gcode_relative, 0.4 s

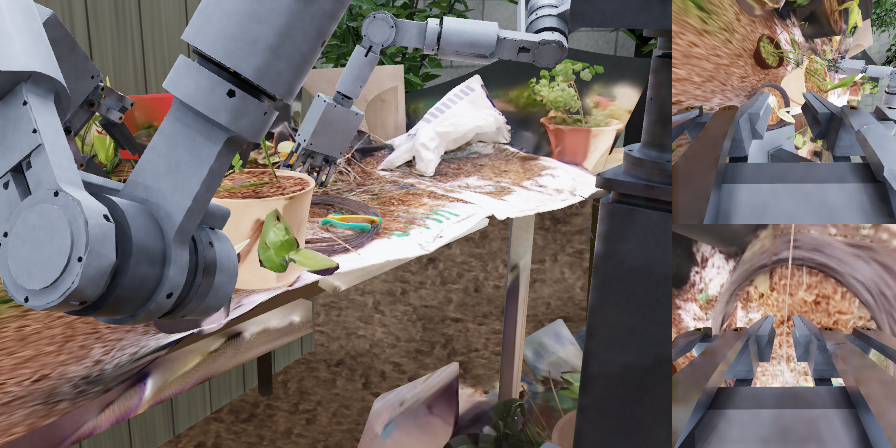R 640 -54 42, 37 27 -89, -17 -92 -35, 19. L 411 436 231, 36 -65 -67, -7 -73 68, 36. Camera -296 836 399, 65 -70 -30, -73 -68 0

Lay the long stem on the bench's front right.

T1 G91 G1 X5.0 Y2.4 Z-13.1 A0.0 B-0.1 C0.1 S18.7
T2 G91 G1 X0.0 Y0.0 Z0.0 A0.0 B0.0 C0.0 S37.6
